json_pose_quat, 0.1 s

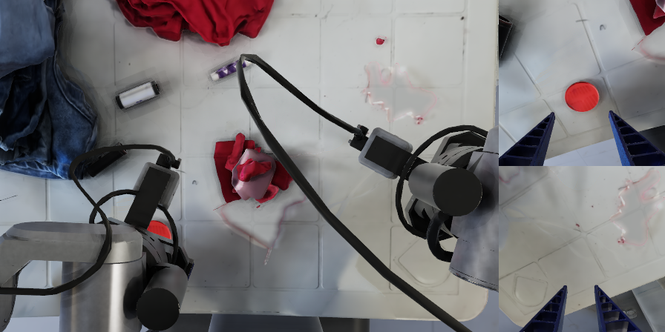R 244 -218 92, 0 0 -100, 89 -45 0, 33. L 153 137 52, 1 1 -100, -35 -94 -1, 64. Camera 311 -4 838, -7 1 -100, 1 -100 -1
{"right": {"position": [0.244, -0.218, 0.092], "rotation": [0.000, 0.852, 0.523, 0.001], "gripper": 0.033}, "left": {"position": [0.153, 0.137, 0.052], "rotation": [0.007, -0.984, 0.176, -0.002], "gripper": 0.064}}

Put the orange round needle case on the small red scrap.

{"right": {"position": [0.243, -0.218, 0.092], "gripper": 0.034}, "left": {"position": [0.149, 0.139, 0.028], "rotation": [0.006, -0.985, 0.170, -0.003], "gripper": 0.065}}
